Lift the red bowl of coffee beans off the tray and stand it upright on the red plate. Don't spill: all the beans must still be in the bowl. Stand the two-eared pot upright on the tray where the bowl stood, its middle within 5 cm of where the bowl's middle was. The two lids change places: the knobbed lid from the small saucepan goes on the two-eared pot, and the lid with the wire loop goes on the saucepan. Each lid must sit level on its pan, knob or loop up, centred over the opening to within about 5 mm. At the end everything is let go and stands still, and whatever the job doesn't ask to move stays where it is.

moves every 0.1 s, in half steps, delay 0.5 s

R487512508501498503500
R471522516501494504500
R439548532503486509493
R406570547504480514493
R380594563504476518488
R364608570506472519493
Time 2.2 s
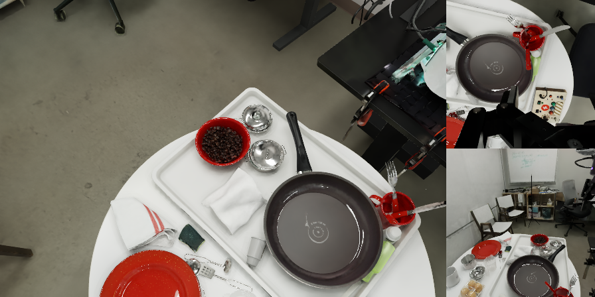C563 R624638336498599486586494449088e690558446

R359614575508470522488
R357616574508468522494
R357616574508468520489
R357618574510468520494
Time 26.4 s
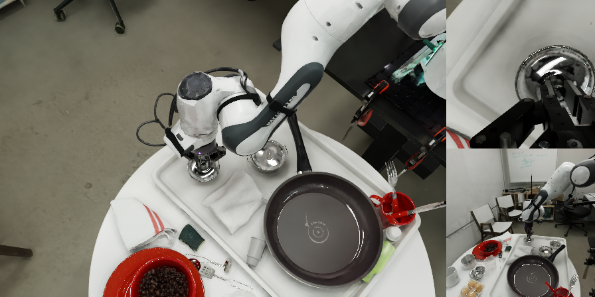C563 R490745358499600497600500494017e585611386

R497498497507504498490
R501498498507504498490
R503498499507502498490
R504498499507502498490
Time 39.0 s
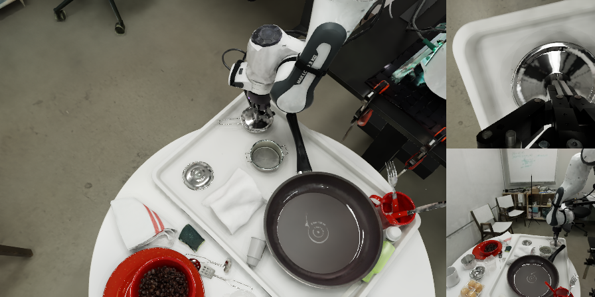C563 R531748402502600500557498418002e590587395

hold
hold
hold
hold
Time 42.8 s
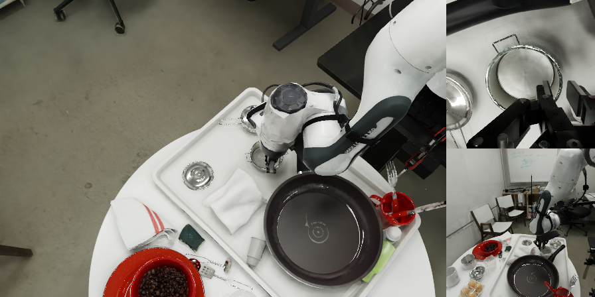C563 R538741360501600506489506401024e607585362

hold
R494510494
R490522486
R491536484
R492546485
R496550488
R496550492
R496536494
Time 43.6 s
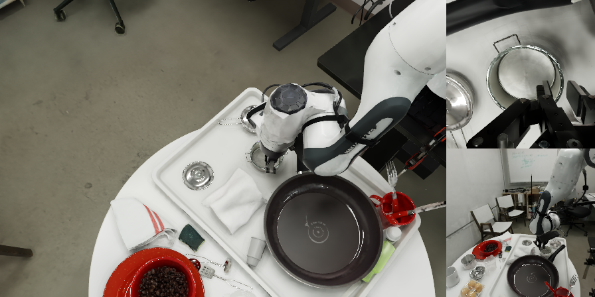C563 R537741360500600506489506401024e607587361

R493524496
R491512497
R491504495
R493502496
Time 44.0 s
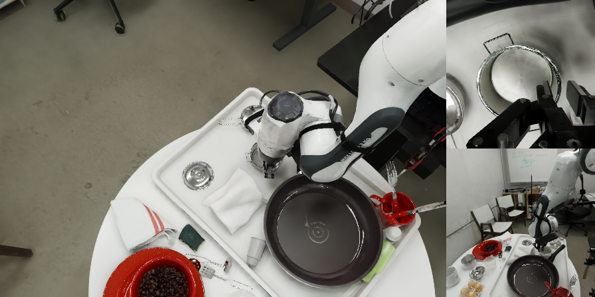C563 R537747359501600507490507401024e606591360

R496502494
R497502497
hold
R497502501497500501475
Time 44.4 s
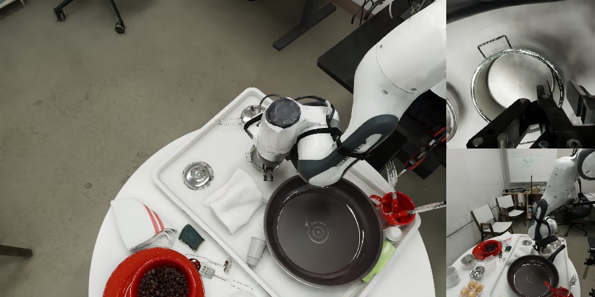C563 R537750359502600507490507401024e604594359

R499500502500500500475
R501500503500500500479
R502498501500498500488
R502496501500498500493
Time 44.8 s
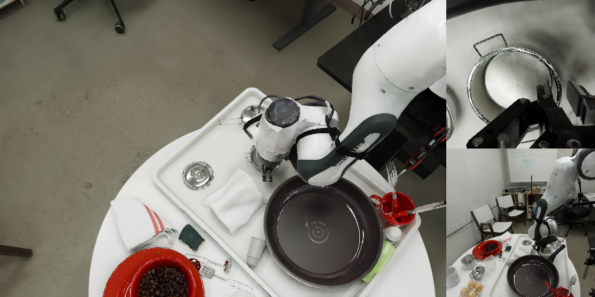C563 R536750358501600506489506401024e604594360

R502494501500498500493
R502484501500498500493
R502474501
R502456501
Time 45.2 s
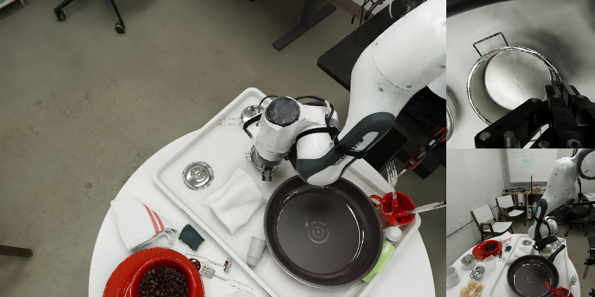C563 R536750358501600505489505401006e603593361

R502440501
R486432510
R473432518
R440448533502498494493
R412464542503498492493
R389480547503498492493
R374492548502496494493
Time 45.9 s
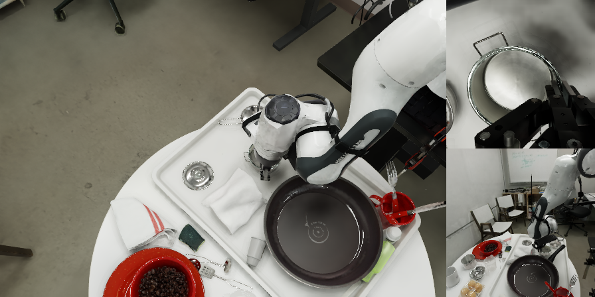C563 R533746357499600504488504401006e604592362

R389520543504496495493
R406546534504496495493
R440562520506494494493
R463568509506494494493
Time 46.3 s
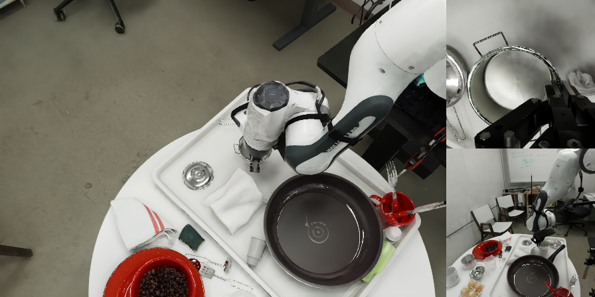C563 R523739362499600504487504401006e602591364

R481562500504494495493
R489552496504494495493
R491532495501496496493
R492516497
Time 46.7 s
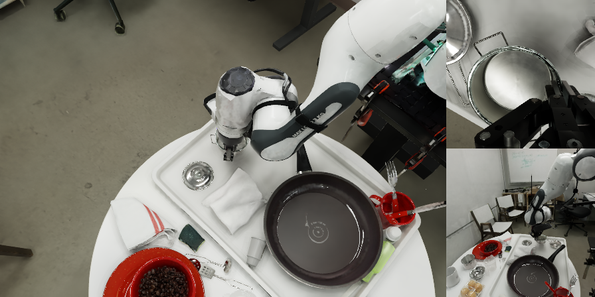C563 R508741368499600503487503401006e596597368

R492504497
R494500498
hold
hold
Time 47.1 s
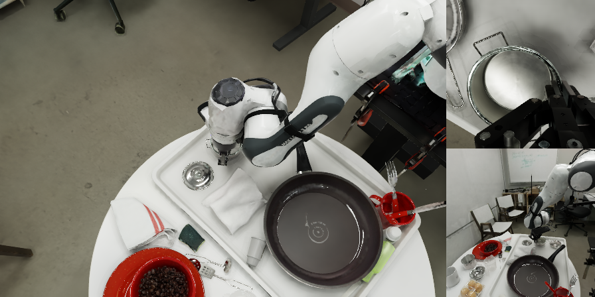C563 R506749368499600505488505401006e594605368

hold
hold
hold
hold
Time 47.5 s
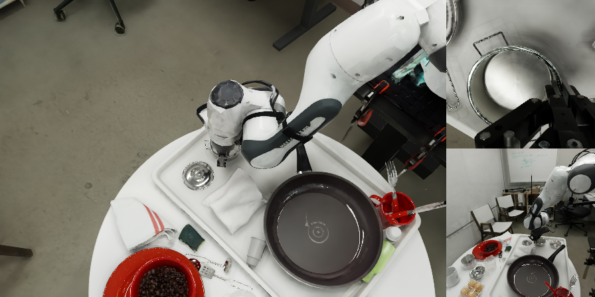C563 R505750368499600505489504401006e593607369

hold
hold
hold
R500498500500502500517
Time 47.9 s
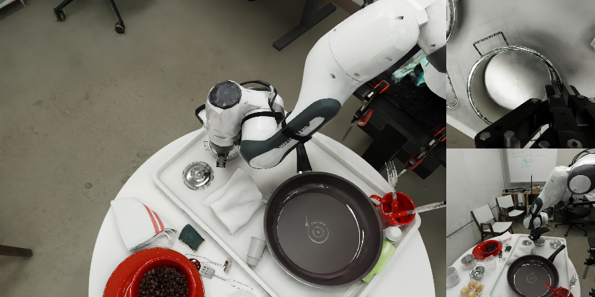C563 R505750368500600505489505401006e593607369

R502498501500502500517
R500496500500502500516
R502494501500502500507
R502484501
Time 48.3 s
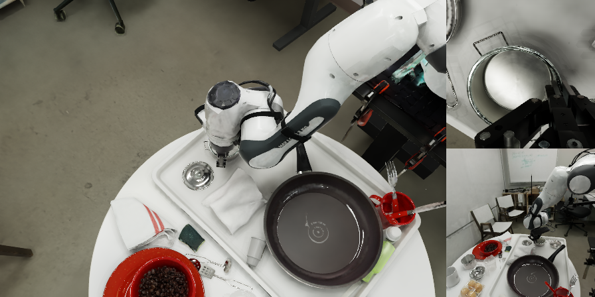C563 R505750368501600505490505401006e593607369

R502474501
R502456501
R504440501
R492420493501500498500
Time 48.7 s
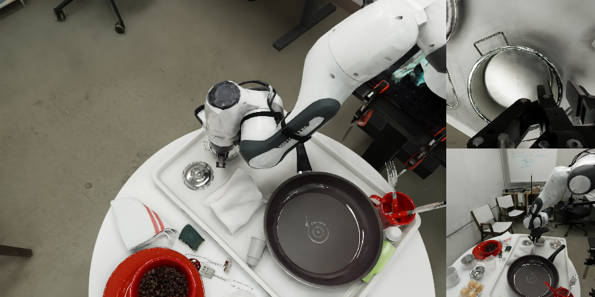C563 R505750368501600505490505401023e593607369

R484406486499498497500
R460424470498496499507
R438446454496494499507
R428496450496494499510
R423538453496494501500
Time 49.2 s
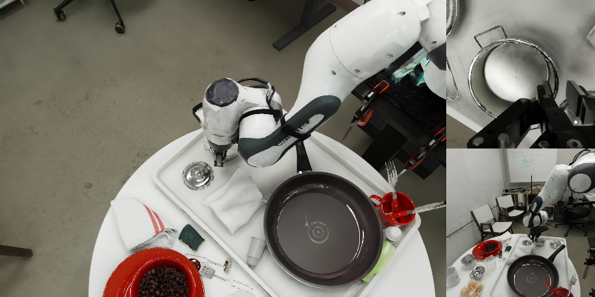C563 R503745367500600504490504401023e593605369

R434566465497494501505
R448578474
R466562482
R478538484
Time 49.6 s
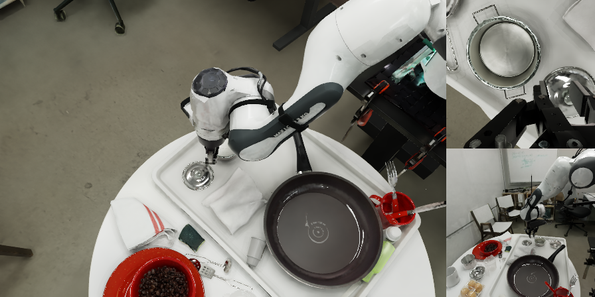C563 R496734361501600502494502400032e593604371

R484516486
R490502486
R493498489
R496498492
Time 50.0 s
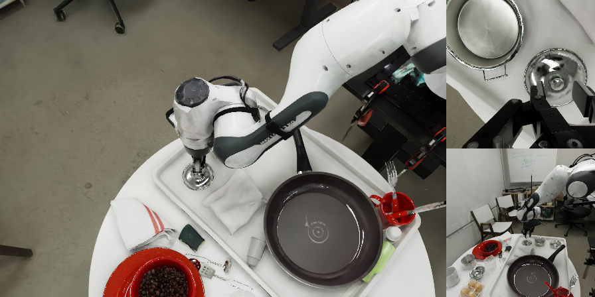C563 R489743358501600501496501400037e590613372

R497502495
R501504498
R501504498
R502504501
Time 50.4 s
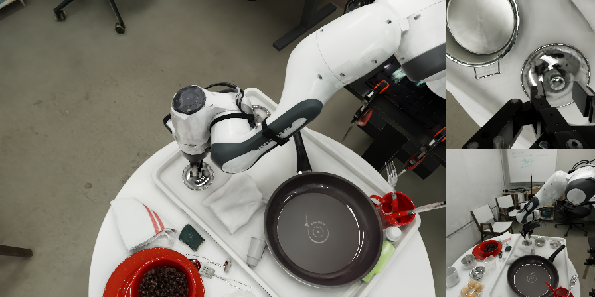C563 R487744357501600501496501400037e589618373

hold
hold
hold
hold
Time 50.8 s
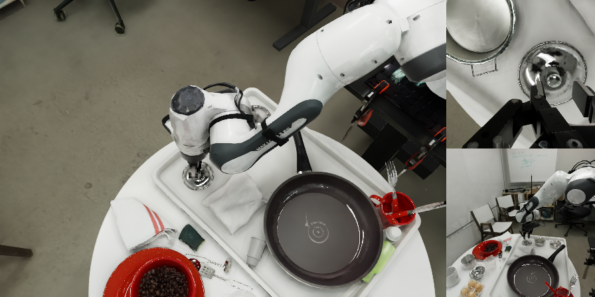C563 R487744357501600501496501400037e589619373

R499514497498500499494
R499530497497498501494
R499542497
R496550499
R494538500
R490524499
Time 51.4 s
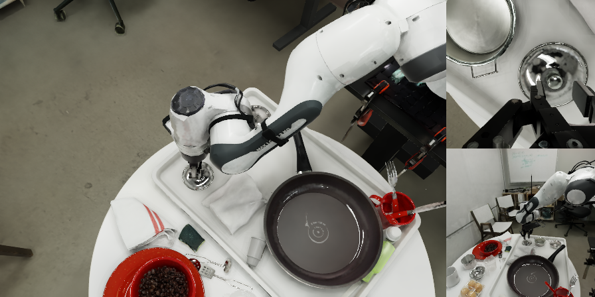C563 R487745356501600501496501400035e588620373

R488512498
R489504496
R489502496
R491502497
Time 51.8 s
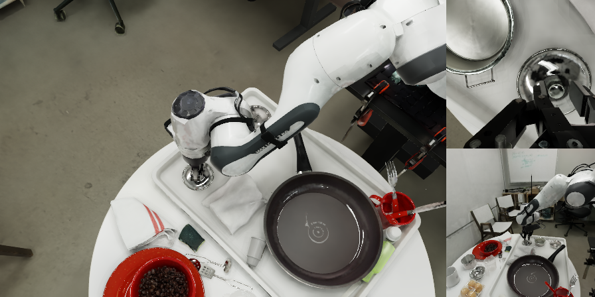C563 R488751356502600500496500400031e588623374

R492504499
R496504501
R497504501500500500469
R500502500500500500469
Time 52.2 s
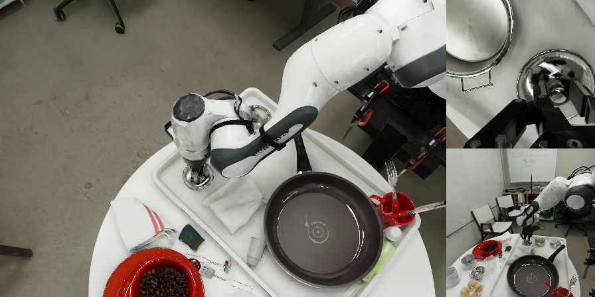C563 R488752356502600500496500400031e588625374

R500500500500500500472
R502500501500500500482
R502498501500500500482
R502496501500500500482
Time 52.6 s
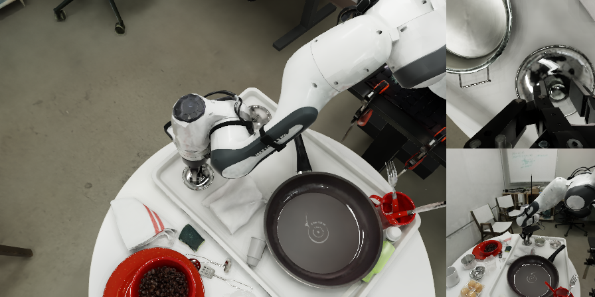C563 R487752356500600500497500400023e588625374

R502486501
R502476501
R502456501
R504436501
R508412503
R515394507
R539402528502500494490
R562418548503498492490
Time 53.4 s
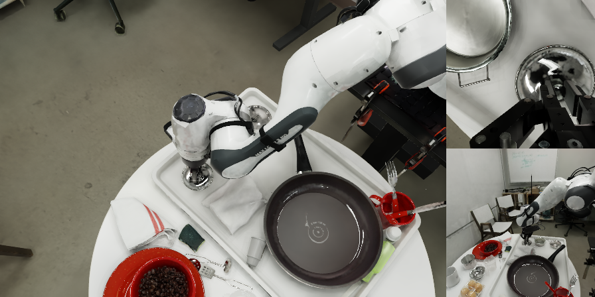C563 R486751356500600500497500400017e588624374

R593442580503498491490
R612460601504498493490
R609472596504498495490
R602474579
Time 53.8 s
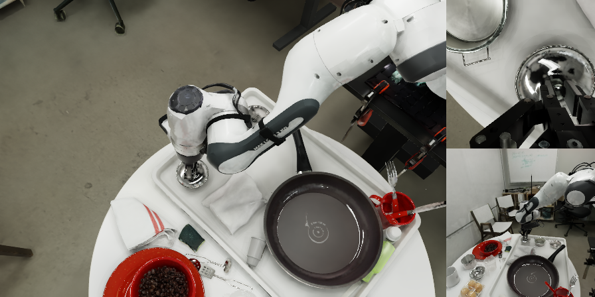C563 R483741355497600498496498400017e588617374

R580474546
R558474522
R542476506
R532478500
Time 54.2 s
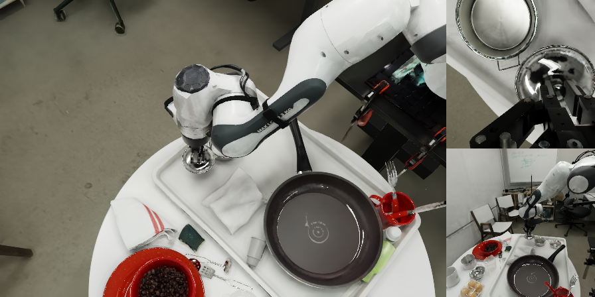C563 R491736367499600500496500400017e590606375

R527484501
R523494508
R516502514
R508508513
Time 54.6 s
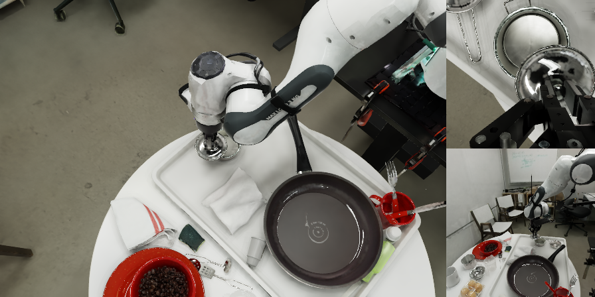C563 R497735372500600501497501400017e592598376

R501508509
R495506503
R492504497
R492504497
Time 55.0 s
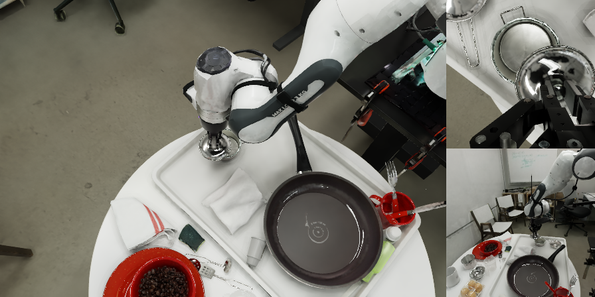C563 R501732371500600500497500400017e594595375

R492504497
R492504497
R492504497
R492504497
